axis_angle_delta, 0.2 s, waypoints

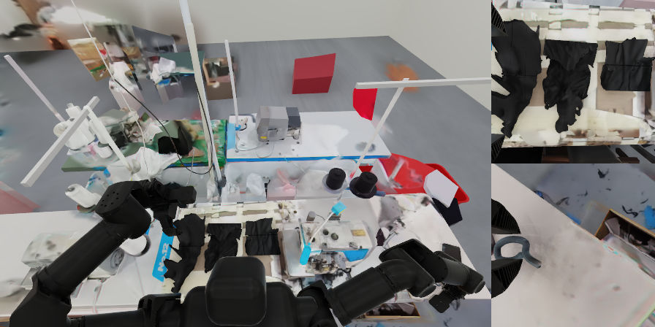R 125 -886 45, 19 -41 -89, 83 55 -7, 27. L 302 204 404, 3 -21 -98, -100 1 -4, 94. Camera -52 -39 1123, 66 0 -75, -4 -100 -3

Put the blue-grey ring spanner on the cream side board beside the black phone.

right position: 0.1 -0.1 -0.1; rotation: -0.28 -0.95 -0.13 0.1; gripper: 0.0
left position: 0.0 0.0 0.0; rotation: -0.56 0.75 -0.35 0.1
